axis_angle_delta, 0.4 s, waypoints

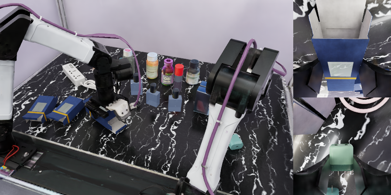R 426 -334 40, 51 37 -78, 58 -81 -1, 41. L 256 92 34, -1 -4 -100, -95 32 0, 62. Camera -305 -324 651, 72 31 -63, 40 -92 0

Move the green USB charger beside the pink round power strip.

right position: 0.0 0.0 0.0; gripper: 3.5
left position: -0.7 -0.2 -1.0; rotation: -0.47 0.76 -0.45 2.5; gripper: 5.6
